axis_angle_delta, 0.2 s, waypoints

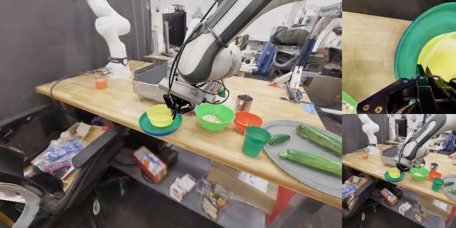R 709 242 56, 20 17 -97, 73 64 26, 3. Camera 263 485 390, 75 -38 -54, -45 -89 1

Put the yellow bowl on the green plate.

position: 0.0 0.0 0.0; rotation: 0.93 0.35 -0.10 0.1; gripper: 2.6
